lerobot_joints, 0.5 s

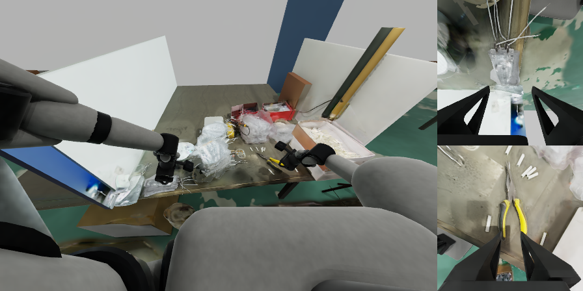R joints 5 64 -8 -127 21 55 -22, 473 -286 68, 41 15 -90, 64 -75 17, 35. L joints -86 50 -114 -104 21 50 -36, 362 311 130, -4 34 -94, -99 -10 0, 79. Torso joints 680. Base. Camera 66 62 629, 70 1 -72, 0 -100 -1
{"right_j1.pos": 5.2, "right_j2.pos": 64.2, "right_j3.pos": -8.3, "right_j4.pos": -127.0, "right_j5.pos": 20.8, "right_j6.pos": 54.8, "right_j7.pos": -22.3, "right_grip.pos": 39, "left_j1.pos": -86.4, "left_j2.pos": 49.7, "left_j3.pos": -114.2, "left_j4.pos": -103.7, "left_j5.pos": 21.4, "left_j6.pos": 49.7, "left_j7.pos": -36.2, "left_grip.pos": 87, "t1.pos": 680.0, "forward.pos": 0.0, "left.pos": 0.0, "turn_left.pos": 0.0}

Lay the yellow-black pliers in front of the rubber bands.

{"right_j1.pos": 7.0, "right_j2.pos": 60.9, "right_j3.pos": -7.2, "right_j4.pos": -129.8, "right_j5.pos": 22.6, "right_j6.pos": 60.4, "right_j7.pos": -16.8, "right_grip.pos": 40, "left_j1.pos": -86.4, "left_j2.pos": 49.7, "left_j3.pos": -114.2, "left_j4.pos": -103.7, "left_j5.pos": 21.4, "left_j6.pos": 49.7, "left_j7.pos": -36.2, "left_grip.pos": 89, "t1.pos": 680.0, "forward.pos": 0.0, "left.pos": 0.0, "turn_left.pos": 0.0}
